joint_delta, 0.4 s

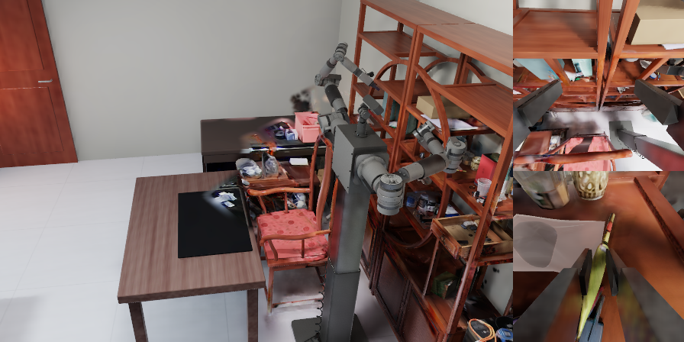R joints 4 110 9 -65 42 97 85, 561 36 228, 74 -8 -67, -10 -99 0, 14. L joints -99 20 18 -111 64 -107 136, 259 489 551, 78 -4 -62, -2 -100 3, 80. Camera -816 -1905 1428, 13 86 -50, 99 -15 0

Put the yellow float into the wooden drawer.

R492416505391521430422494
